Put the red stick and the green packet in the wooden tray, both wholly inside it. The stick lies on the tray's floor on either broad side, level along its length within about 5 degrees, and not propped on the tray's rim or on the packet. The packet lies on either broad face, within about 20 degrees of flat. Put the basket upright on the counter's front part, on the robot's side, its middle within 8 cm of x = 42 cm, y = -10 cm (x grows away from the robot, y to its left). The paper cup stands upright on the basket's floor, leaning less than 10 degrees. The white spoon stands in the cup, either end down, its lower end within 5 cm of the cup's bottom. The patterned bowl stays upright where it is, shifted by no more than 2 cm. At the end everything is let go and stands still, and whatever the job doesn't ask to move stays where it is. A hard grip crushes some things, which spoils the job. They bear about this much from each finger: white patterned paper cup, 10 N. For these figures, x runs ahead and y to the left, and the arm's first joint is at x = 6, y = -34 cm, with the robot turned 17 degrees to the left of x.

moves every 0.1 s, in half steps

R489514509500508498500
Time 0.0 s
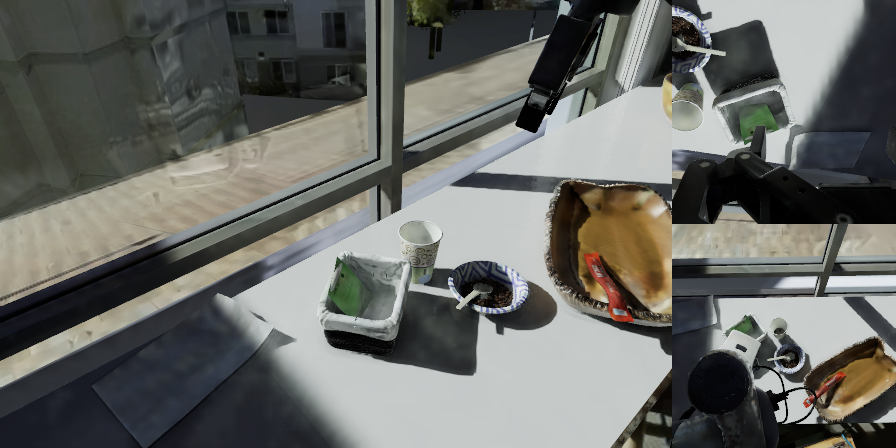C534 R550546364473596500449485416088e669481301

R477528518498516498500
R453556538496530494500
R433580556495544492500
R412606574493556489500
R397620589493564487500
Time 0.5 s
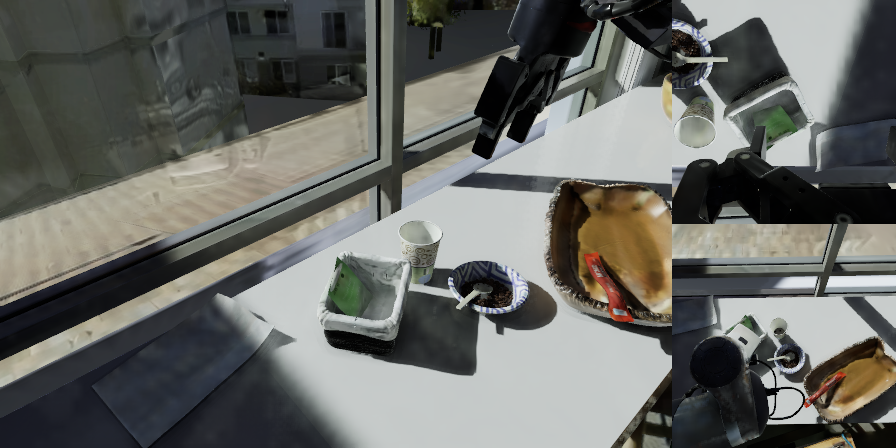C534 R544556368475597502434484426088e662479304

R386624598491570485500
R380626603490572483500
R376624605490572483500
R375624605491572485500
R373624605491574487500
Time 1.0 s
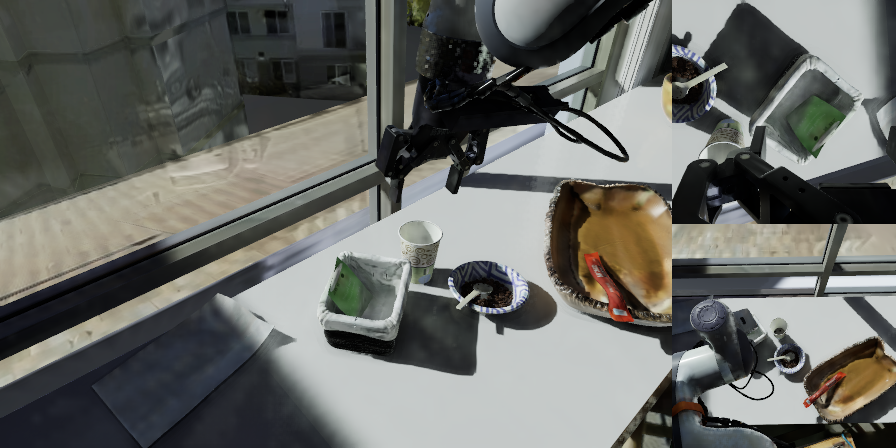C534 R526580383486599504408488462088e633480322

R373624605491574487500
R373624605491572487500
R373624607493572485500
R386612596493564485500
R399598585493558485500
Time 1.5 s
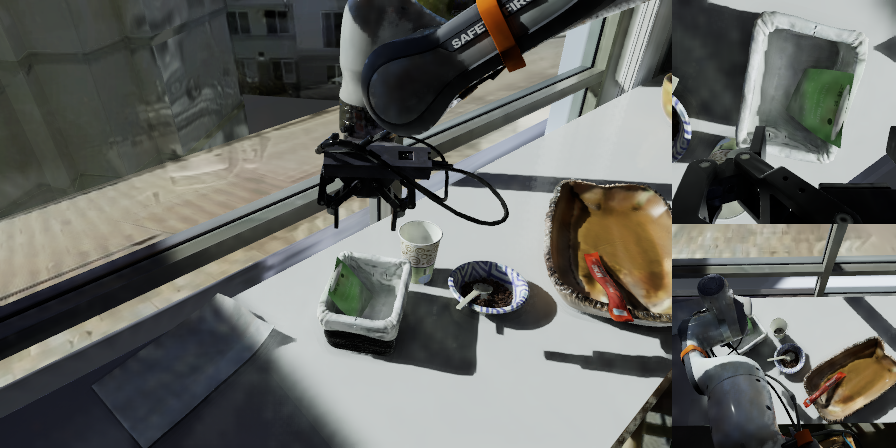C534 R505606401495600501401495510088e606497342

R421570565495544488500
R438548551497534490500
R461520533499522492500
R476502520499512494500
R487492511500508496500
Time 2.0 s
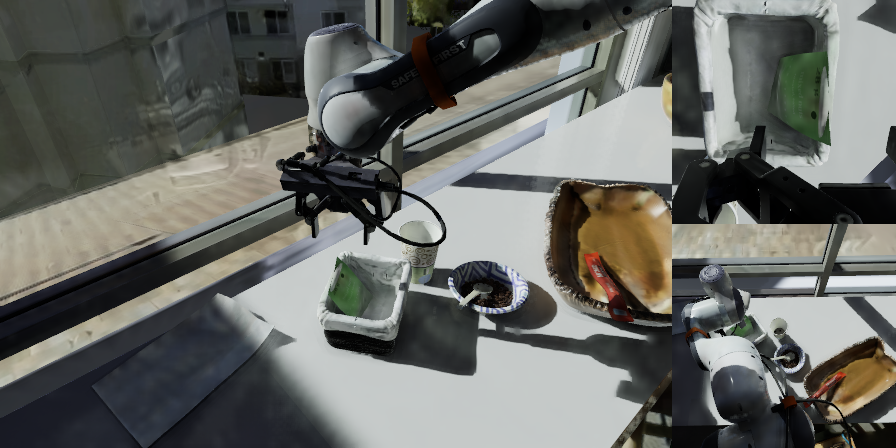C534 R496615408498600500403498526088e595511348

R495490506500504496500
R498490504500504496500
R500494504500504496500
R498496502
hold
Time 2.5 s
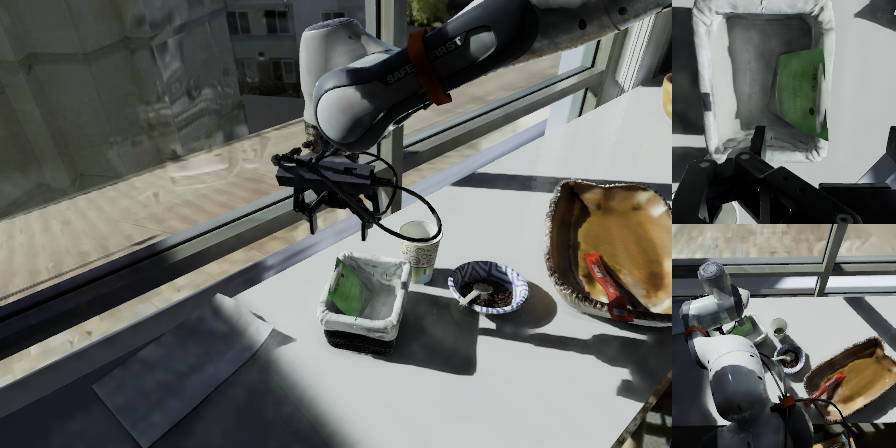C534 R496614408500600500404500527088e594512348

hold
hold
hold
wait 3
R503526508
R503554516
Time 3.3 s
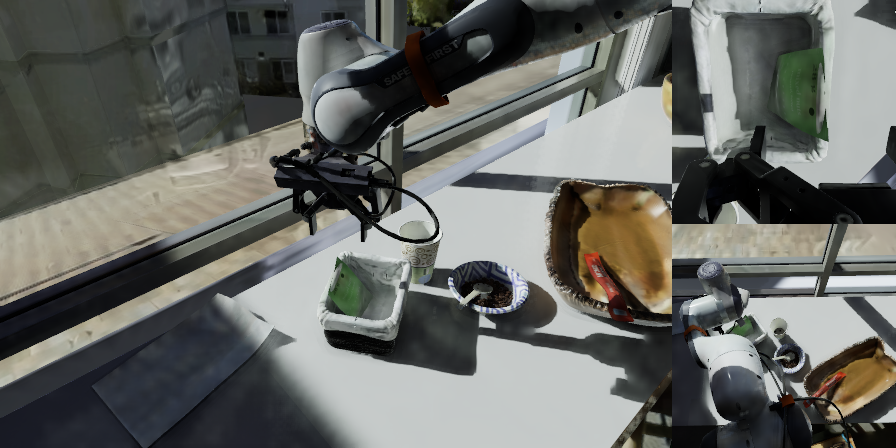C534 R496615409501600500404501528088e593513349

R502584522
R496606528
R490612527
R488610525
R488600519
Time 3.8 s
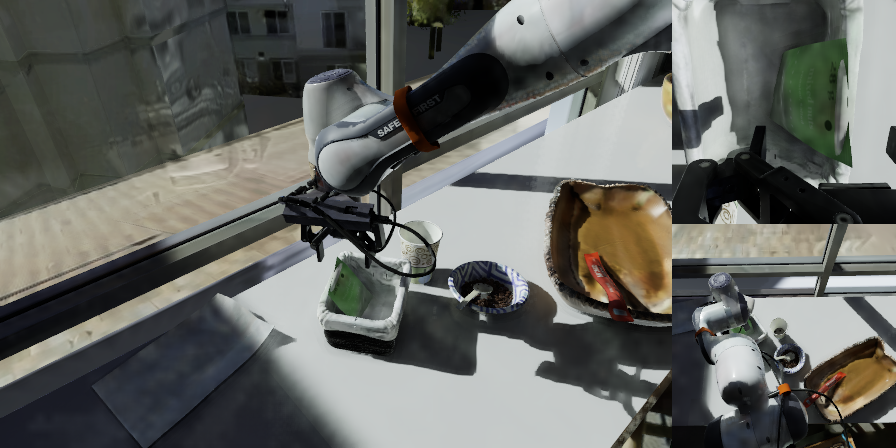C534 R497633411503600499404503529088e589521352

R487592515501498506500
R487584511501498506500
R487580511501498506500
R487554509501498506484
R487530509501498506484
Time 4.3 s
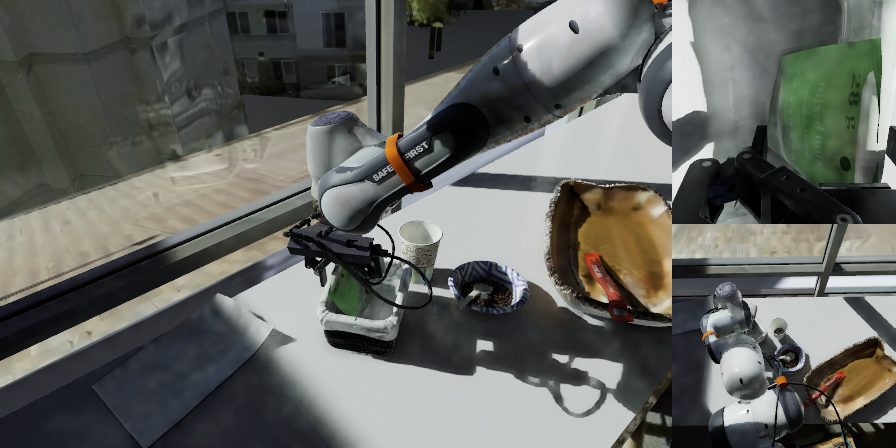C534 R497648412503600499404503529081e586529354

R487504509501496506474
R489490509501496506484
R491484507501496506483
R494484504501496506489
R496484502500496504490
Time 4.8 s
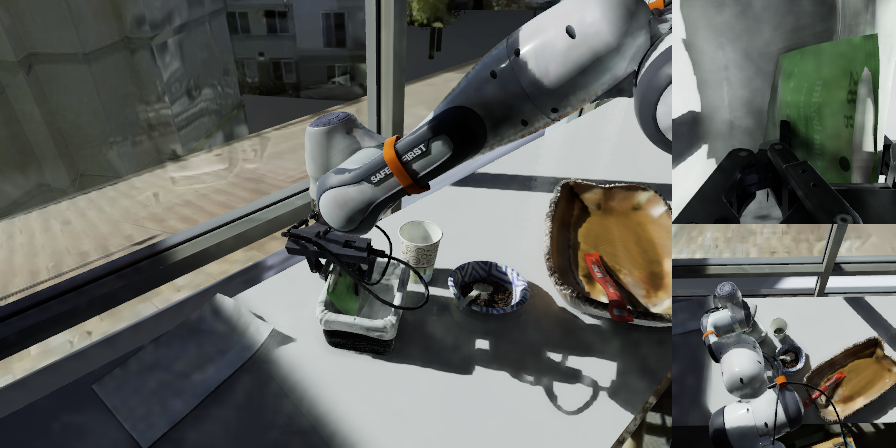C534 R496648413502600500404502529054e586530354

R498480502500496504494
R498478500500496504489
R498478498500496504494
R500480498498496504489
R502480496498496504494
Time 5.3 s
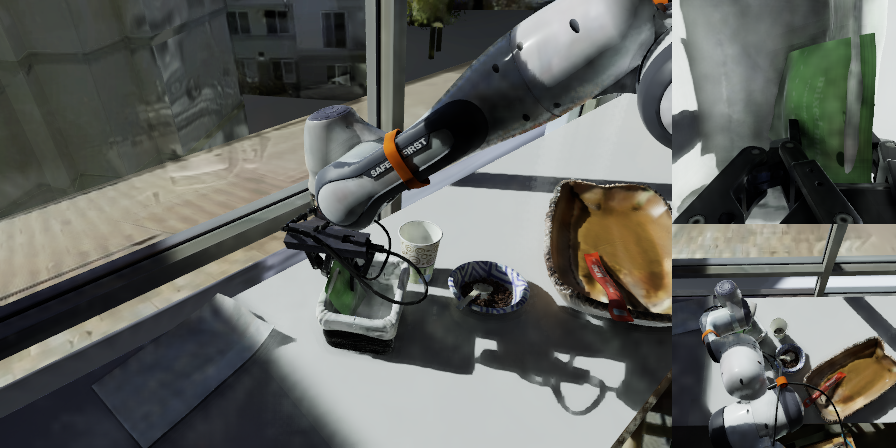C534 R495646413501600501404501530040e586529354

R504480496498496502488
R503478494498496502493
R505480494498496502489
R507482493498496502494
R507482493498496502495
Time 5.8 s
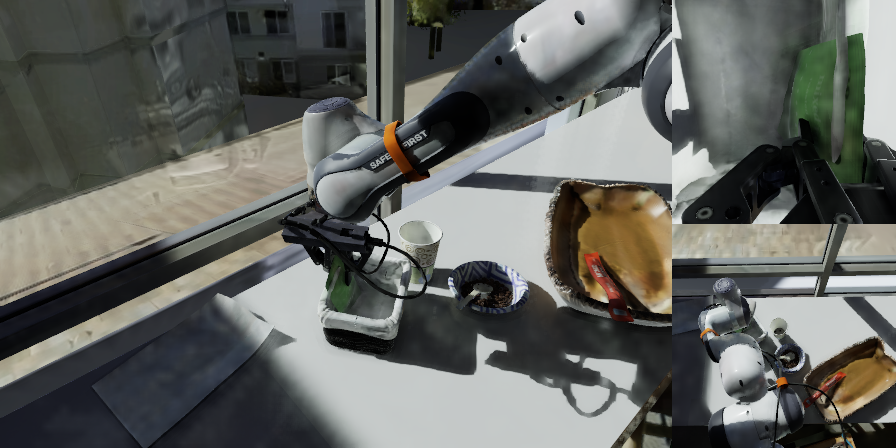C534 R495642414501600501404501530027e586528354

R507480491
R505478494498496502535
R505470494498496502535
R499456494498496502533
R494444497498496502524
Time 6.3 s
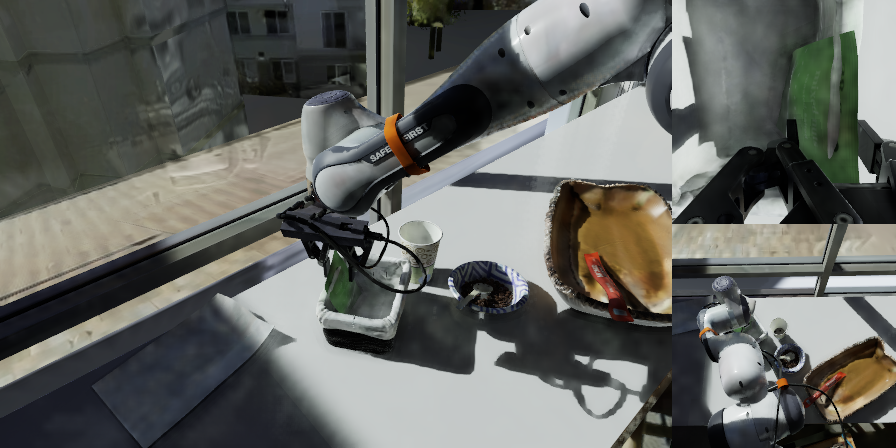C534 R494639414501600501404501530050e587527353

R496452494498496502515
R499466494498496502506
R509480491496498500493
R517490489496498500493
R521492488496498500483
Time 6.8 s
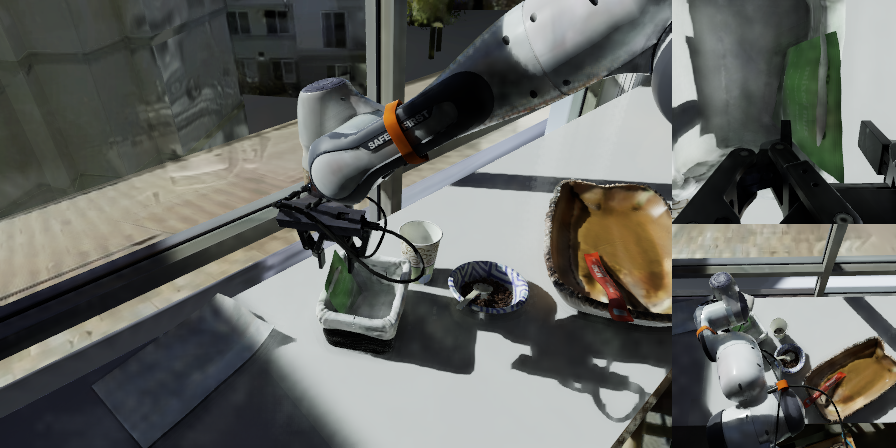C534 R493635414501600501404500529053e587526353

R525492488498498500489
R529492485498498500460
R533490483498496502460
R529488483498496502460
R523488486498496504468
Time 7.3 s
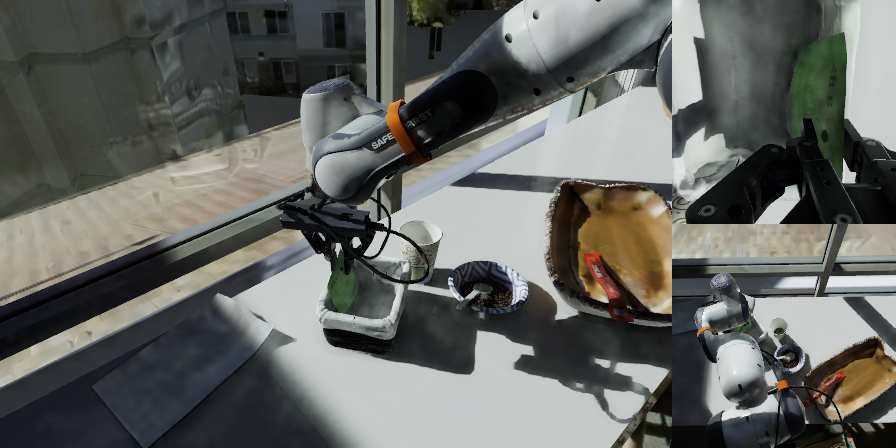C534 R495636414502600501404502530023e588524353

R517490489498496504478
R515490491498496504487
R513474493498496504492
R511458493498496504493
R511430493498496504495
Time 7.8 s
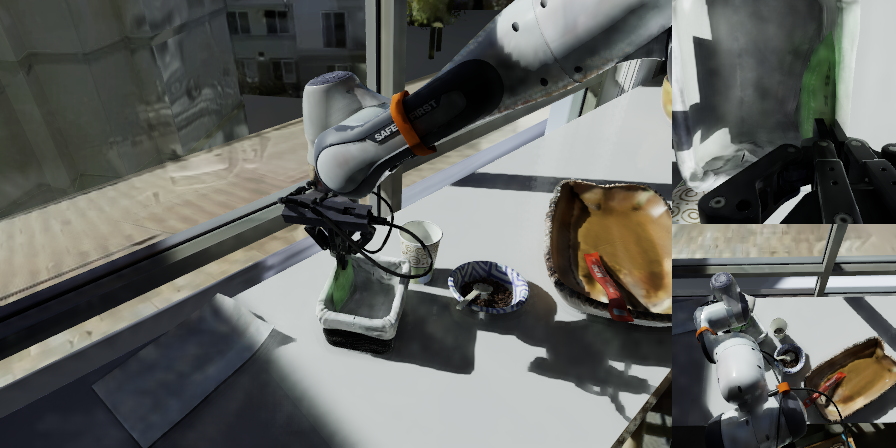C534 R496632414501600501404501529005e589521352

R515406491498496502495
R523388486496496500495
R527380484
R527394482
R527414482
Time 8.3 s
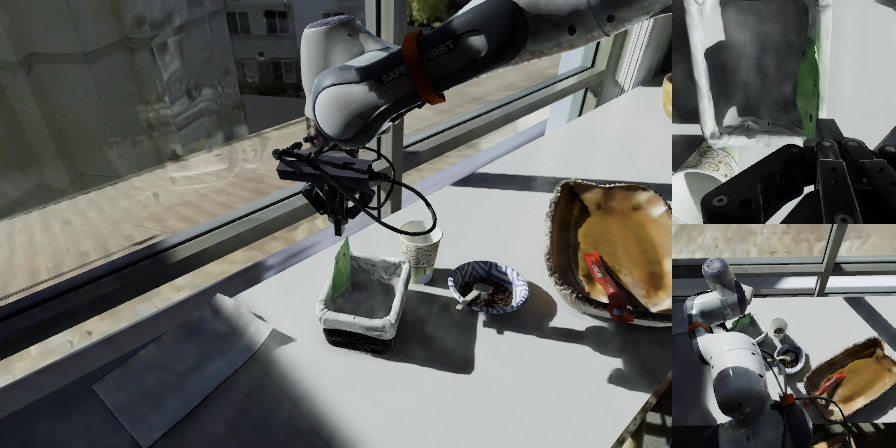C534 R496614414500600502404499529001e593514350

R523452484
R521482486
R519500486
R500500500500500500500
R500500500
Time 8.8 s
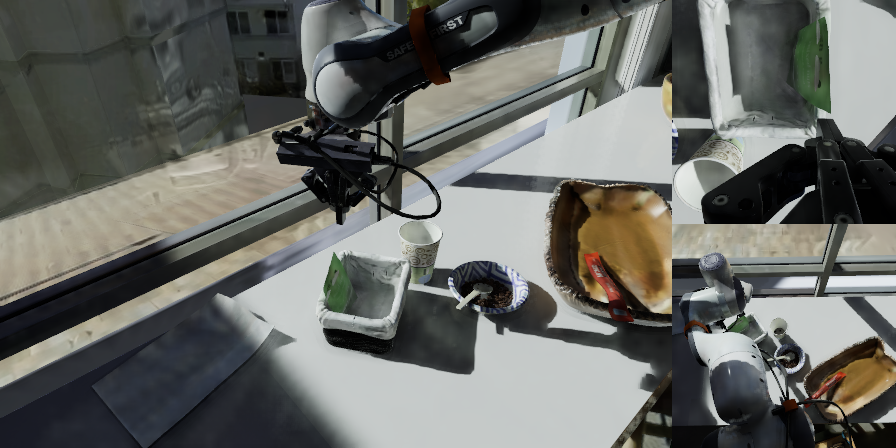C534 R497607413500600501404499529000e595511348

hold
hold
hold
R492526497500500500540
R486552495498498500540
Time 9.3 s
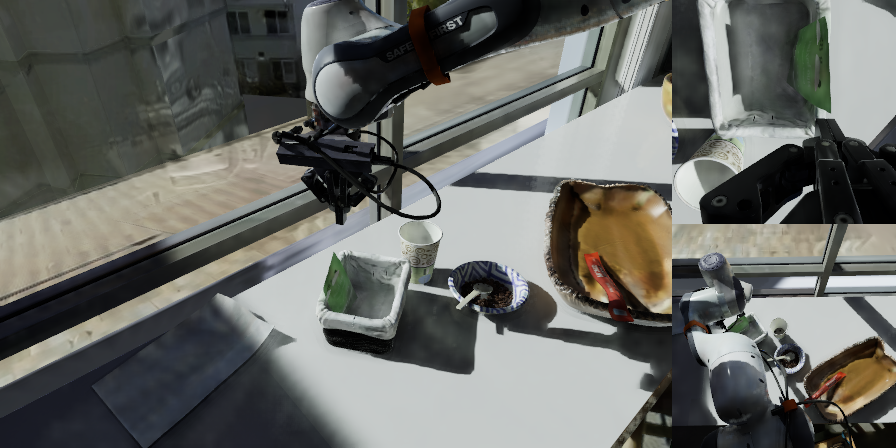C534 R497608413500600501404500529007e594512348

R477586494498498500540
R470614497498498500540
R468620501500498502540
R468616503500498502535
R472596506500498502526
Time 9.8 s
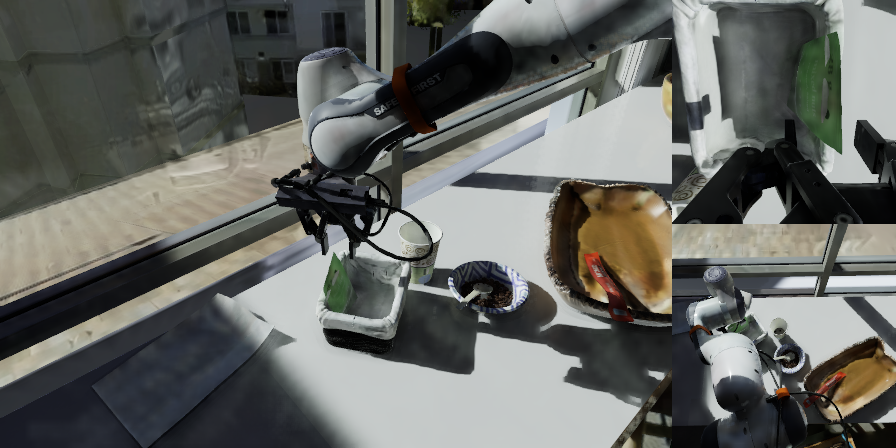C534 R495624411501600500404501529048e590518350

R477580510500500504517
R485550509
R495528508502500504492
R504512504502500504480
R510504501500498502482
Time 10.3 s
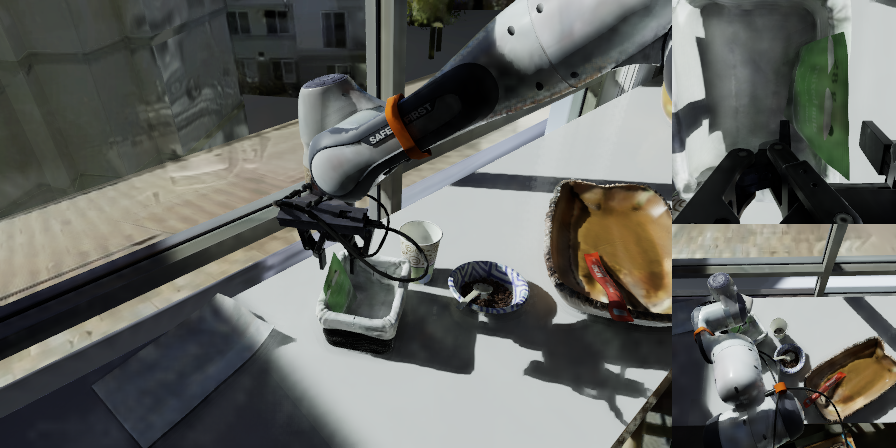C534 R494633411501600500404501529050e588523351

R518504496500498502477
R523502492500498502485
R527500490500498502474
R531498489500498502483
R527498490500498502487
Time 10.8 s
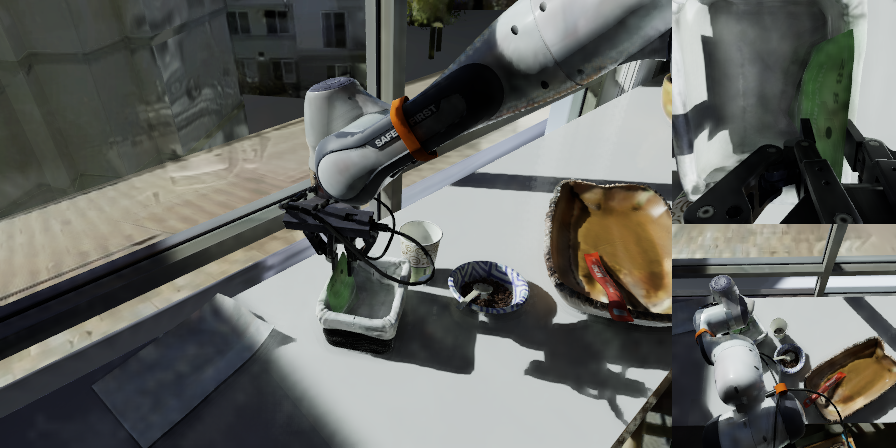C534 R496634411501600500404501529025e588521351

R519500490500498502493
R513504493
R509506493
R508506495500498502483
R508504495500498502482
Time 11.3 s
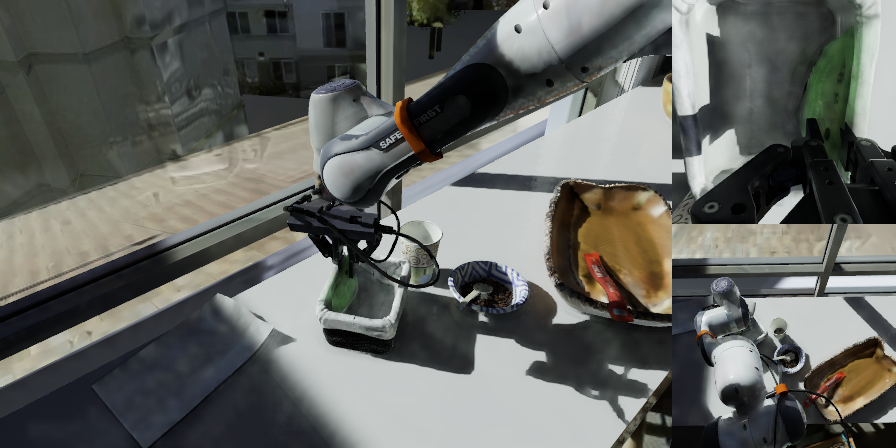C534 R498635410501600500404501529011e589520351

R506502497500498504484
R506502497500498504494
R504502498500498504495
R504502498500498504495
R502502498498498502495
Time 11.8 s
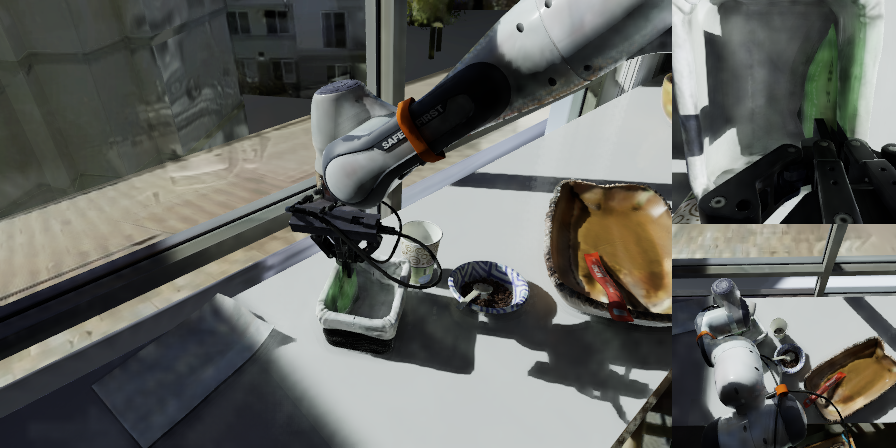C534 R499635410501600500404501529005e589519350

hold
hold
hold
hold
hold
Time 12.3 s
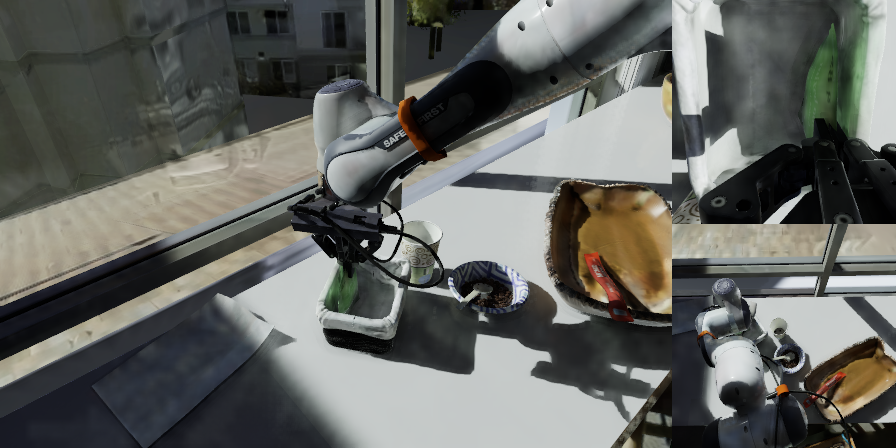C534 R499635410500600500404500528004e590518350

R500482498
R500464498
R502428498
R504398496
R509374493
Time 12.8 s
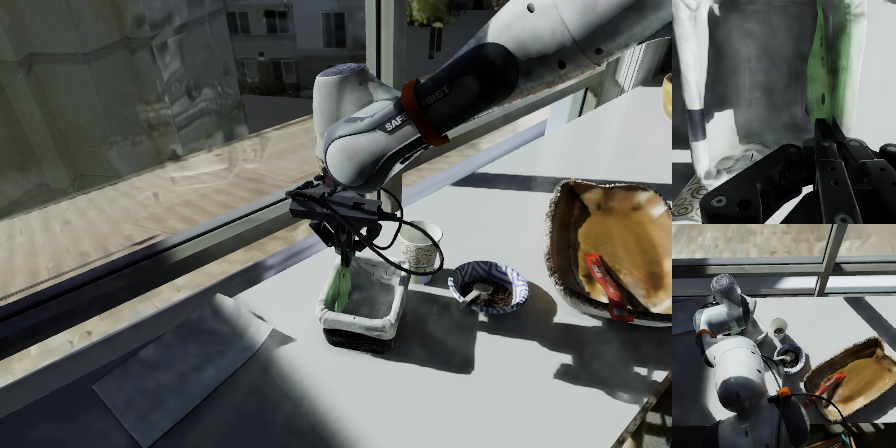C534 R498627411498600500404498528001e592515350

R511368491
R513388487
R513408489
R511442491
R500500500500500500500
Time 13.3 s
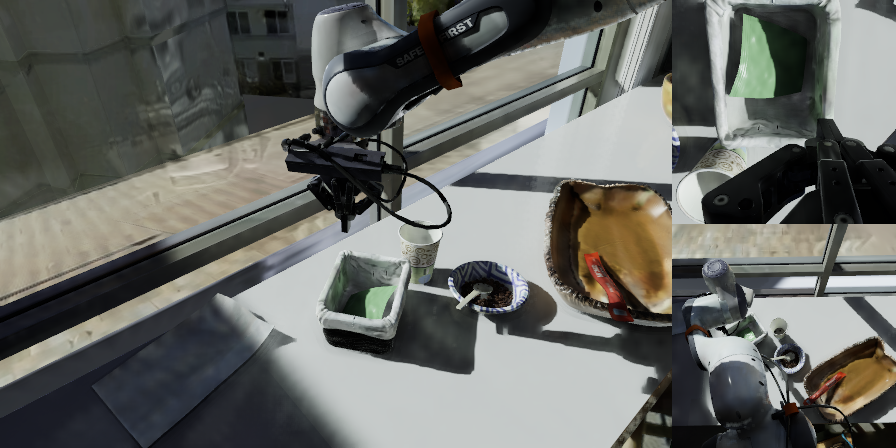C534 R499610411498600500404498528000e596508347

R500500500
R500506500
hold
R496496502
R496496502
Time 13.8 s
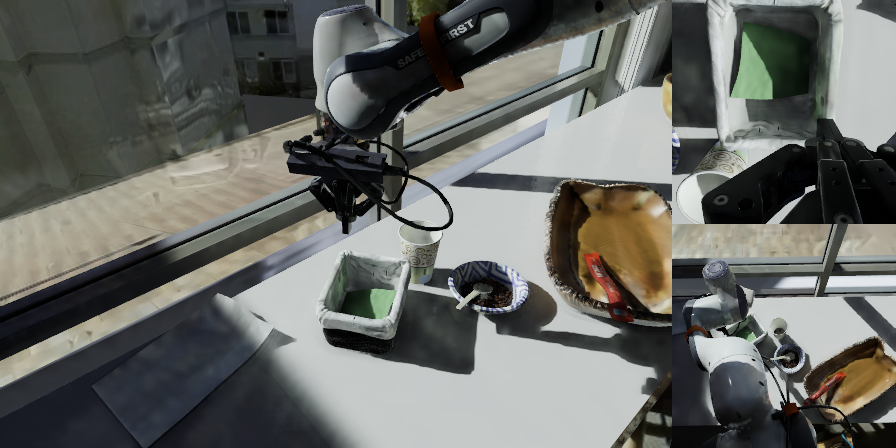C534 R499610410498600500404498528000e596508347

R498498502502494500540
R500502502504486502540
R502508500508474503540
R508514495512464505540
R513520489516450505540
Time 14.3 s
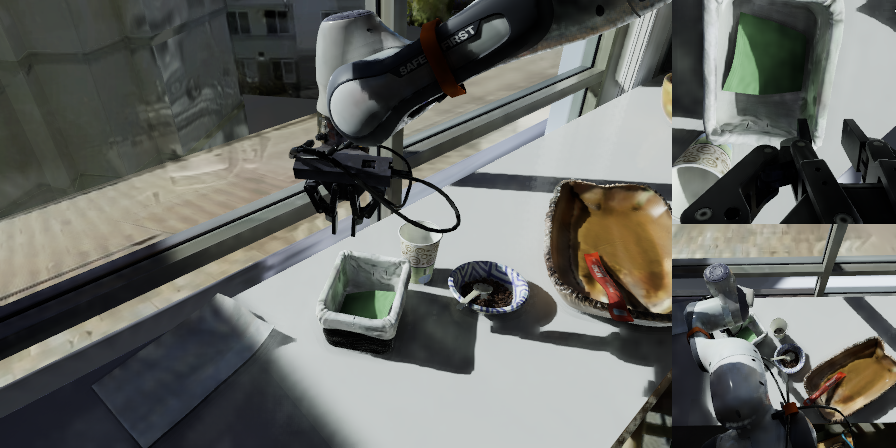C534 R498612411494600503401494515034e597507347

R519522486518440504540
R525520482521434506540
R527520484521432506540
R531520483523432506531
R531518483523430506522
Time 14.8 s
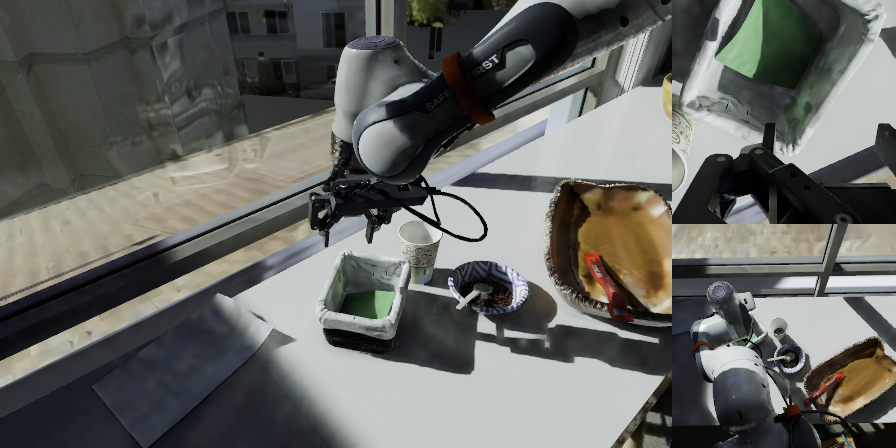C534 R499618409485598511404489474079e600504346

R531518483523430506513
R529518482523428506500
R529518483523428508500
R527518484523428508500
R525520484523430508500
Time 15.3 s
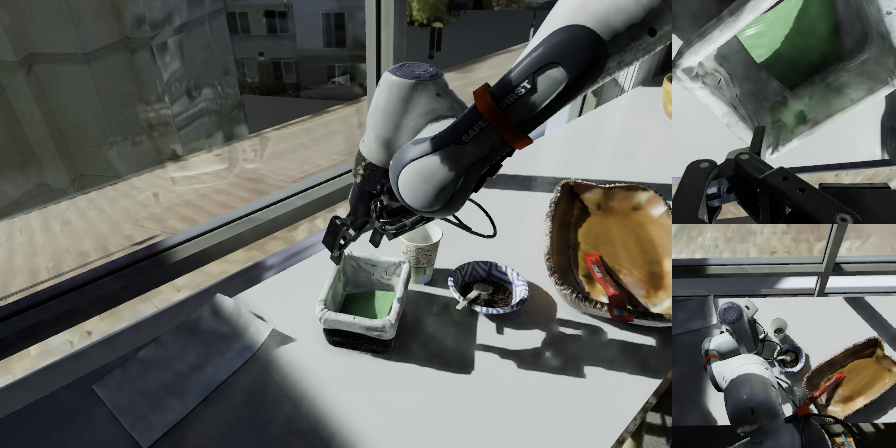C534 R502623407473595514426489434088e604501348

R525518484523430506500
R521518482521430506500
R519516484521432506500
R515514487519440506500
R511514491517448507500
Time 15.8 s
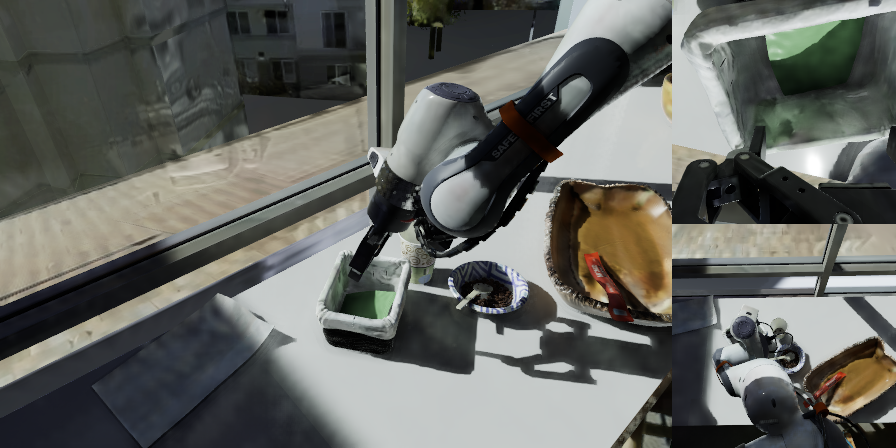C534 R505627404463592512459496409088e609501353

R505512494512462505500
R499512494510470505500
R496508496506482503500
R494506499504488502500
R492504501502494502500
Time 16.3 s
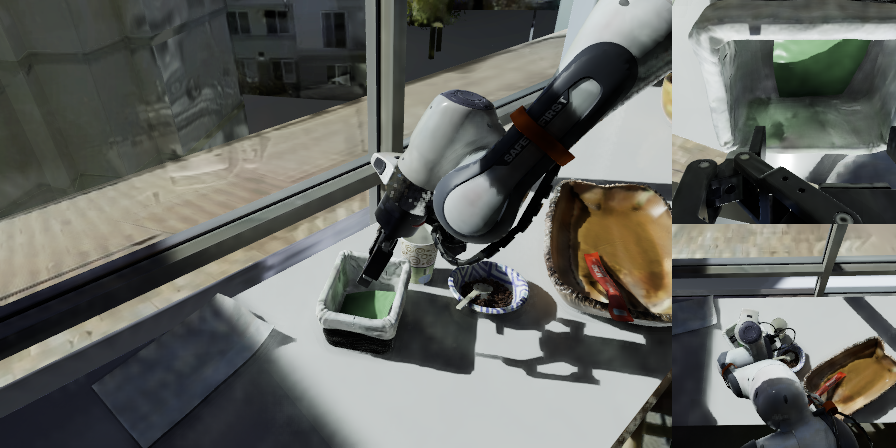C534 R506629403460591511472499404088e612501356

R492502501
R492502501
R494502503
R494504503
R496502504
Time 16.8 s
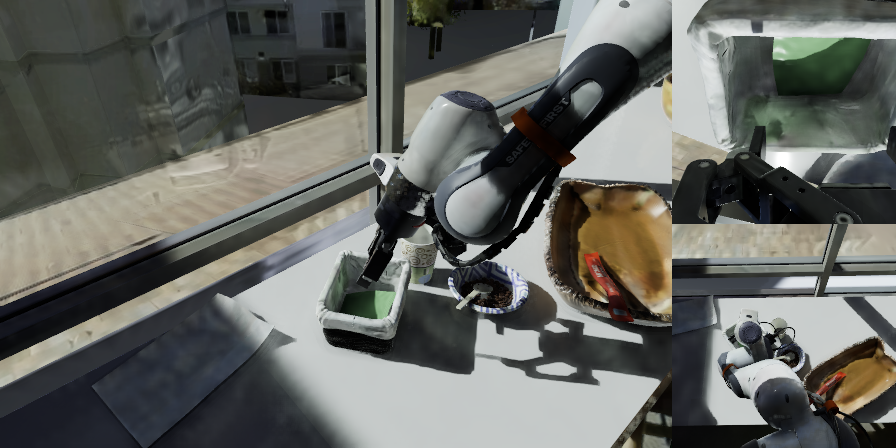C534 R506629403459591511474500403088e612502356

R496502502
R496500502
R494498503
R496498502
R496498502
hold
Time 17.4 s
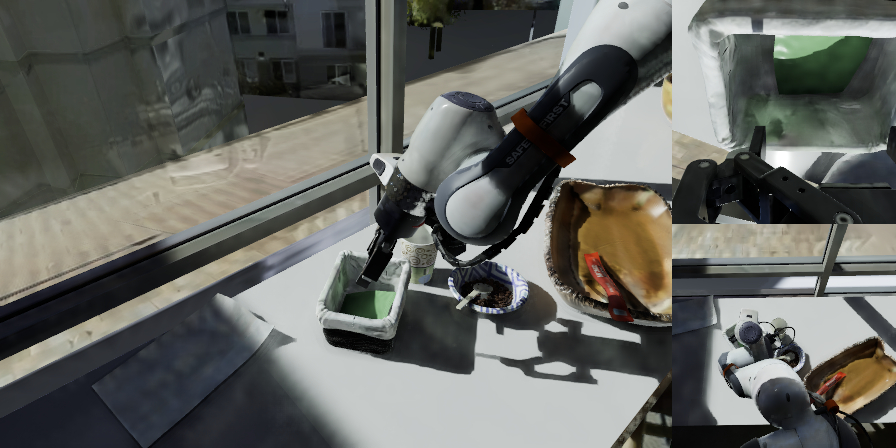C534 R506629404459590511474500403088e612502357

hold
hold
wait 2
R494498482499502488500
R491494465500504476500
R483490439501506460493
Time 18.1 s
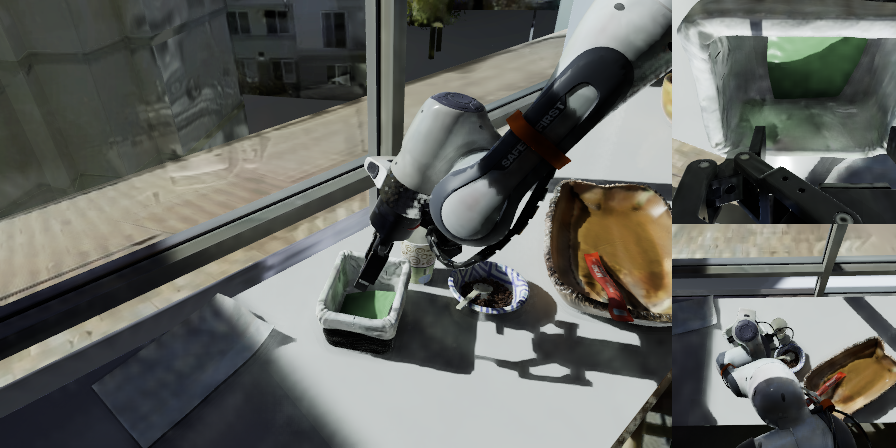C534 R505630401464593510473500404087e609502354

R475478420502508448493
R474472412503510440491
R477470414505510437500
R485500441506508451500
R489538467505506467500
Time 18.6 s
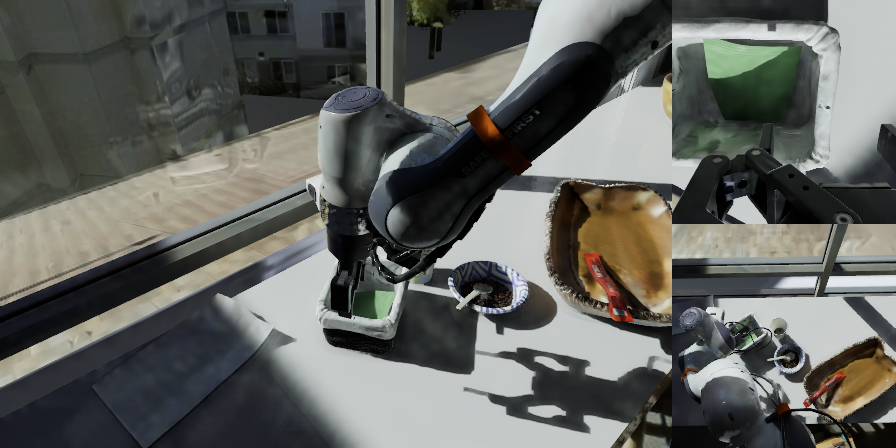C534 R500627383497599512471510405078e599503343

R496568494502504482500
R503582508501504488500
R503574512501502492500
R497562508
R492536505502500500460
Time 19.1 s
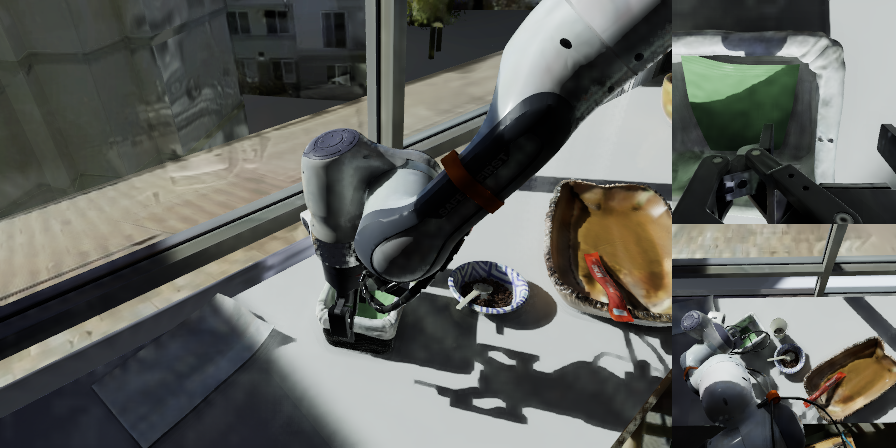C534 R501641383504599512470512405077e592510344

R490518501502500502460
R492504501502500502460
R492498501502500502460
R494496501502498500460
R496498498502498500460
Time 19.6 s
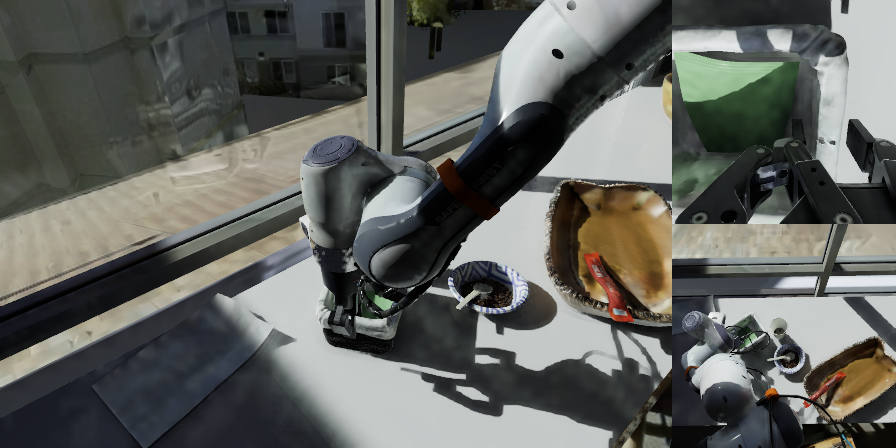C534 R500642384504599512470512405032e591512345

R496498498502498500463
R498500498502500500473
R500500500500500500483
R500500500500500500491
R500482500500500500492
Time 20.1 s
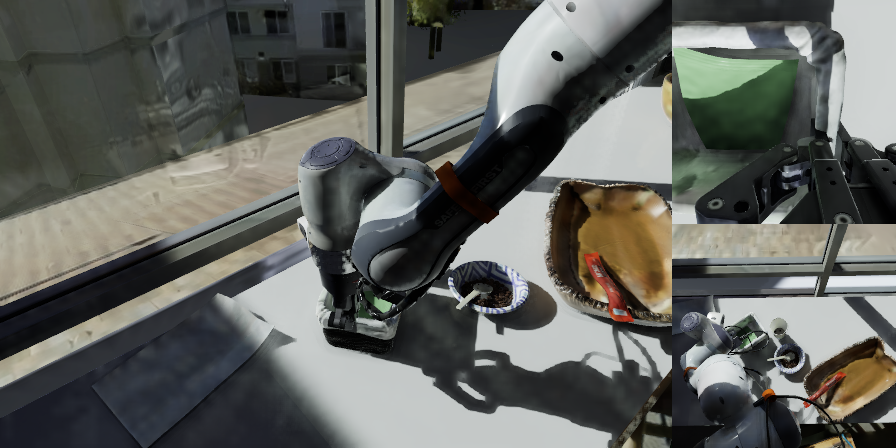C534 R499642383504599513471514405009e591512344

R500466500500500500492
R502440500
R504416500
R510406497
R513406493
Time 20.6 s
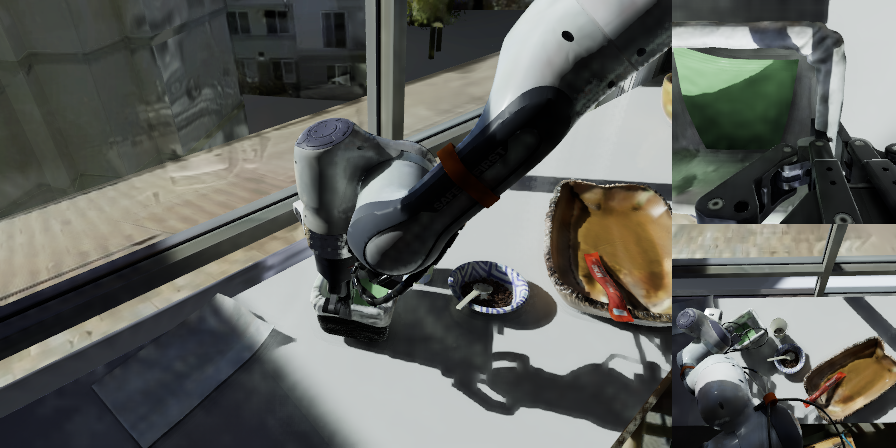C534 R497634385502599515470515406009e592509343

R517430487
R519454484494498497492
R519474484494498497492
R521484484494498497492
R521486484494496497492
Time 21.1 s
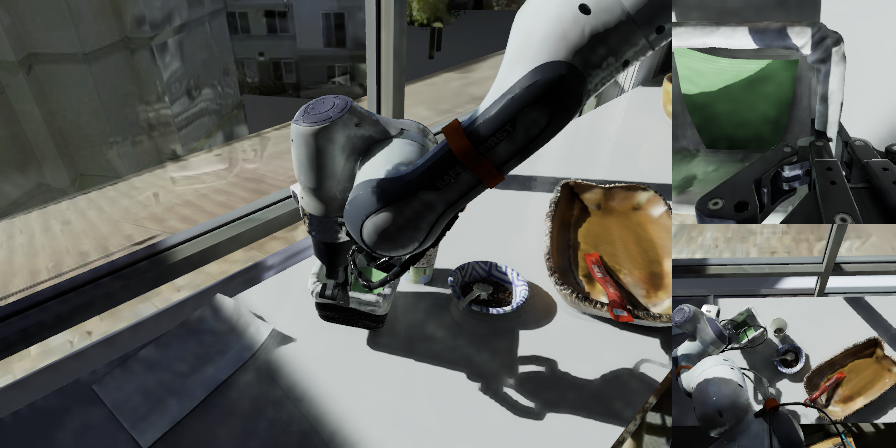C534 R497629385502599515469515406009e594507341

R521486484494496497492
R519486486496496496492
R515486491
R512490495
R506494499
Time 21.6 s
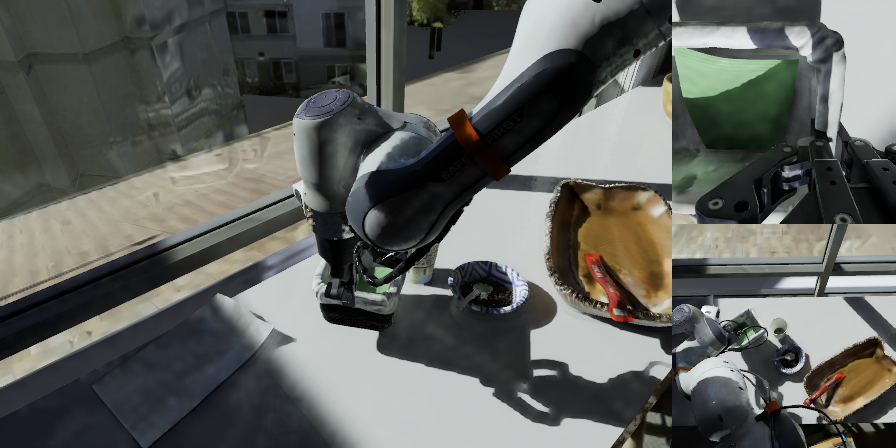C534 R499627383504599513471514405009e596505341

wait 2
R496504500
R496504500
R496504500
R496504502
R496504502
R496504502
R496504502
R496504502
R496504502
R496504502
R496504502
R494502503
R494502503
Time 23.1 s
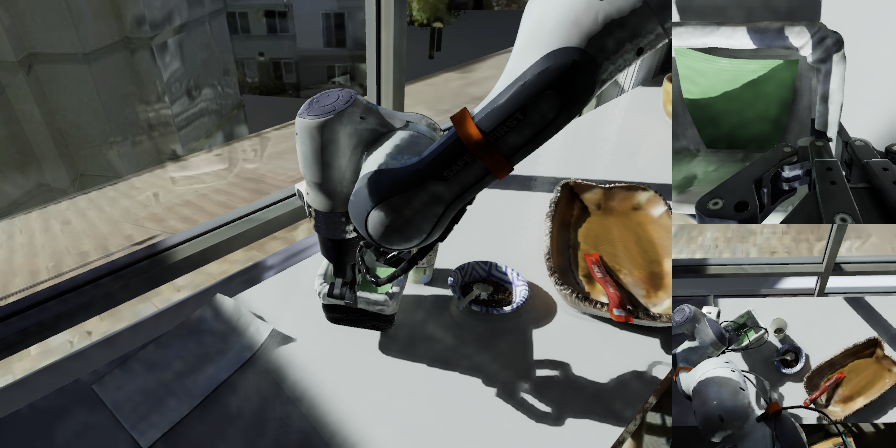C534 R500627383504599513471513405009e596504341

R494500503
R494500503
R494498503
R498488476500496500492
R502478450500490500492
R516460402500480500492
R533444367500472500492
R563434342502464500492
